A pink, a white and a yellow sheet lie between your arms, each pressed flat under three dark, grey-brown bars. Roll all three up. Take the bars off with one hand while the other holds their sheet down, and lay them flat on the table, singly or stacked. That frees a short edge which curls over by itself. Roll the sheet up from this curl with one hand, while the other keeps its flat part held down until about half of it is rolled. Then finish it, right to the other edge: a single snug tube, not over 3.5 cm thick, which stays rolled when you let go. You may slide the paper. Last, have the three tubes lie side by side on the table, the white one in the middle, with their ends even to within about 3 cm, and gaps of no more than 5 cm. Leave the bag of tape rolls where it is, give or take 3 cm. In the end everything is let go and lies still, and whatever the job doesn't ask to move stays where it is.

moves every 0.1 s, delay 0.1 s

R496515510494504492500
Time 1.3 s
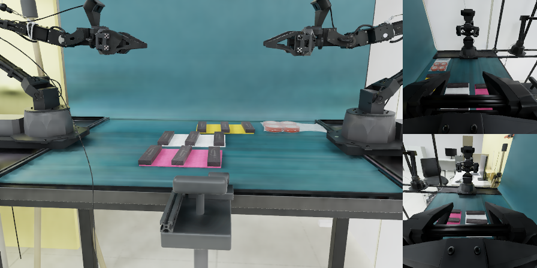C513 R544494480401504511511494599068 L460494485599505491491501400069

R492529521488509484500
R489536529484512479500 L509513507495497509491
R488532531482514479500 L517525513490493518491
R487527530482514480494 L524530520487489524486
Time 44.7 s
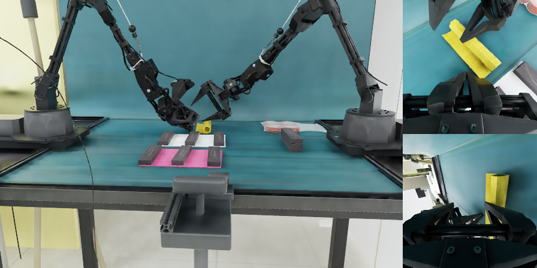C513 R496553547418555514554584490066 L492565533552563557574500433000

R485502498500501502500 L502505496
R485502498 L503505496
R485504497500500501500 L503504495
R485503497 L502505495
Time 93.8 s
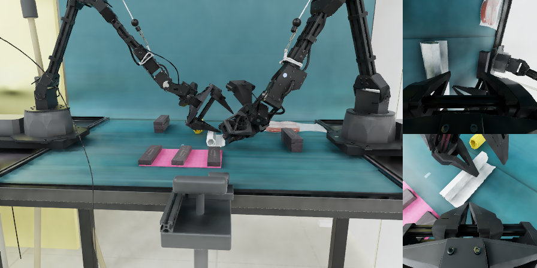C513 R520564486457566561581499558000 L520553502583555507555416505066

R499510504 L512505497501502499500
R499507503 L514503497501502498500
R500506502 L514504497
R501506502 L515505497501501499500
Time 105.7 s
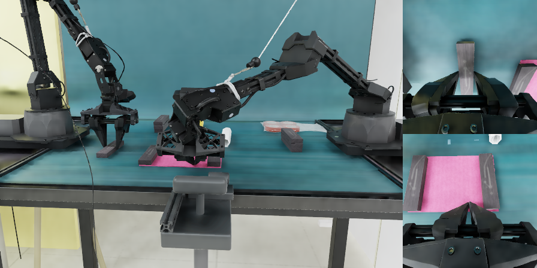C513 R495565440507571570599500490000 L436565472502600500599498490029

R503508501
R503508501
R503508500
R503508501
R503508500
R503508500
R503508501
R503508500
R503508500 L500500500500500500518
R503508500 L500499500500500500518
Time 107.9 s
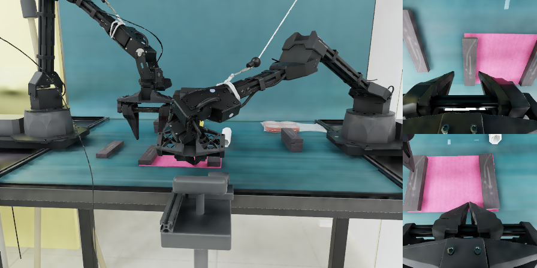C513 R495565440507571570599500490000 L464555458499600501600501492051

R503508500 L507493498
R503508501 L507494498
R503508501 L505495499
R503508500 L503496500
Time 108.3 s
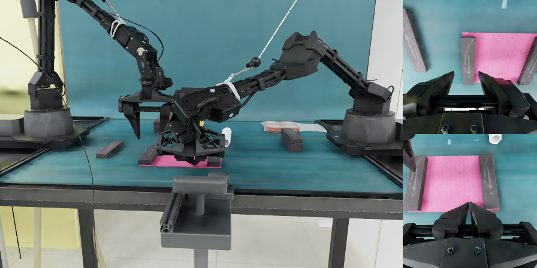C513 R495565440507571570599500490000 L465554457500600501600500492051

R503509500 L502497500
R503508500 L502497500
R503508500 L502497500
R503509501 L501497500
R503508500
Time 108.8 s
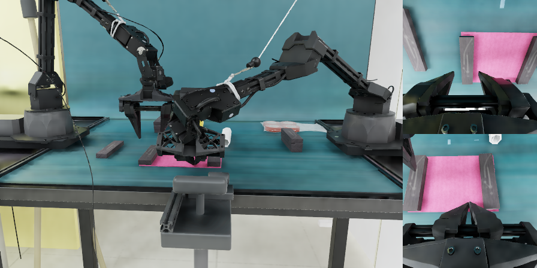C513 R495565440507571570599500490000 L466554457501600501600499492051

R503508500
R503508500
R503508501
R503508501 L500509500
R503508501 L501518499
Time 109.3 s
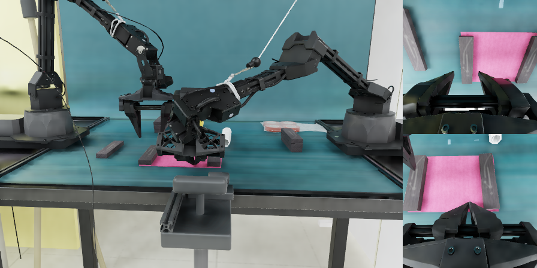C513 R495565440507571570599500490000 L466553457501600501600499492051

R503509500 L499527499
R503508500 L495533500
R503508500 L493530501501501503500
R503508500 L492526502501501503500
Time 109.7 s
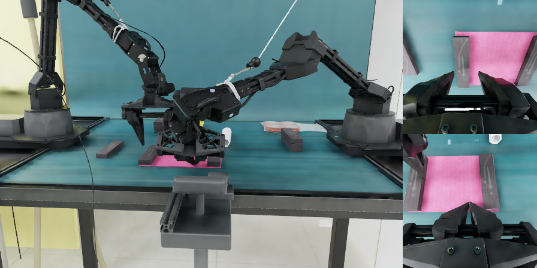C513 R495565440507571570599500490000 L468560456504600500600496492051

R503508501 L492519502501500503500
R503509501 L492514502501500503500
R503508501 L492510502501500503500
R503508500 L491509503502500503500
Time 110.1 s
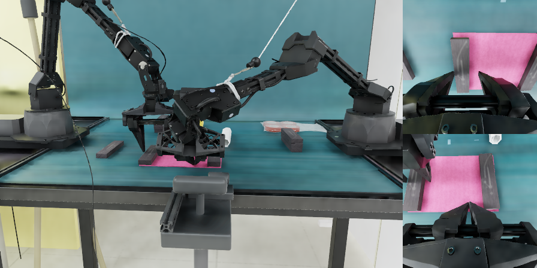C513 R495565440507571570599500490000 L468563456504600499600496492051

R503509500 L491509503502500503491
R503508500 L491509502501500503491
R503508501 L493507501501501503467
R503508501 L495506502501500502471
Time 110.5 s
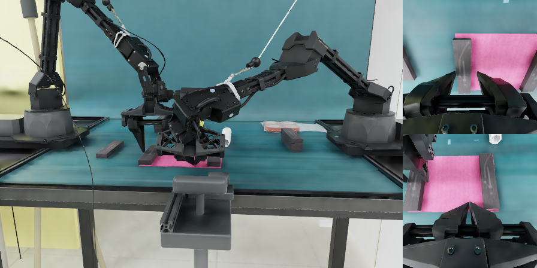C513 R495565440507571570599500490000 L467563457502600500600498492038

R503508500 L496487502500500501483
R503509500 L497470504500500501484
R503508500 L483466510500500500484
R503508500 L473469515499501498484
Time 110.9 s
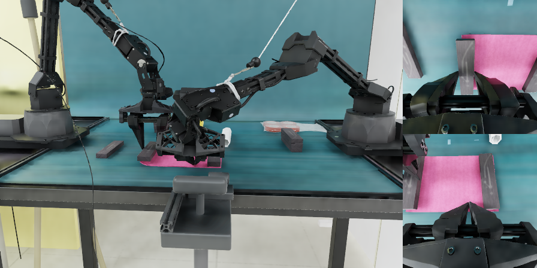C513 R495565440507571570599500490000 L465560458500600501600500492032

R503509500 L455481523
R503508501 L442491530
R503509501 L439498531500501500490
R503508500 L441502529
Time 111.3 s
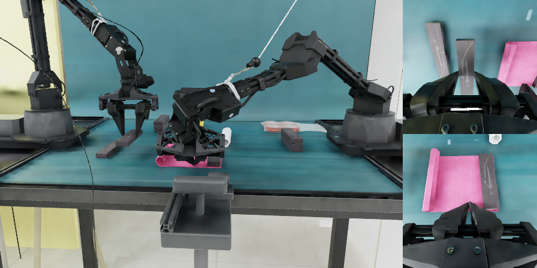C513 R495565440507571570599500490000 L449554466501600501599499490032

R503509500 L461514520
R503508500 L480524511
R503508500 L493523505
R503508500 L497518503
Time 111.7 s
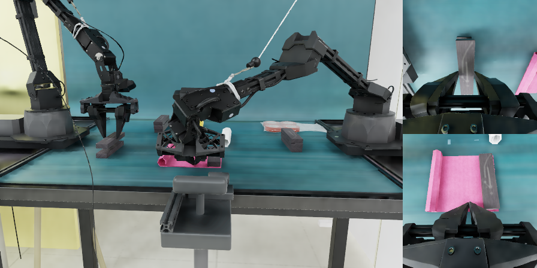C513 R495565440507571570599500490000 L436558472502600501599498489032

R503508500 L498511502
R503509501 L499506502
R503509501 L498504503
R503508501 L498504502
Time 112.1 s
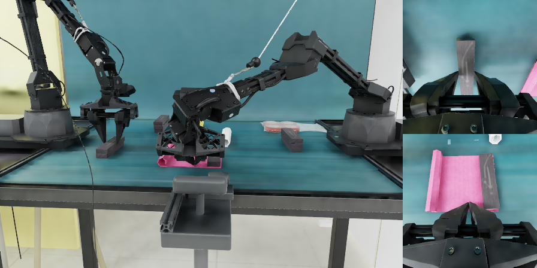C513 R495565440507571570599500490000 L436561472502600500599498489032

R503509500 L498504502
R503509500 L497504502
R503509500 L498504502
R503509500 L498504503
R503508500 L498504503
R503508500 L498504502
R503509500 L498504502
R503509500 L498504502
R503509500 L498504502
R503509500 L498504502
R503508500 L497504502
R503509500 L498504503
R503509500 L497504503
R503509500 L498504502
R503509500 L498503502501500501515
R503509500 L497503503501500501515
R503509500 L500487502500500501512
R503509500 L501471501
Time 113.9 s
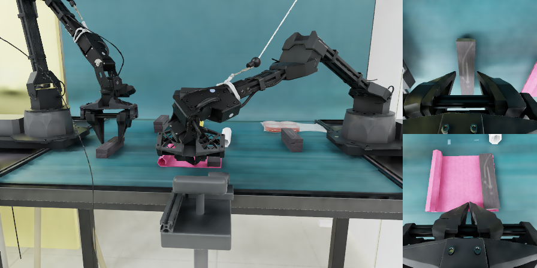C513 R495565440507571570599500490000 L435561472501600501599499489045

R503509500 L527471494501498502500
R503509500 L551479488501498504500
R503509500 L566489485501497504500
R503509500 L571492484501497503500
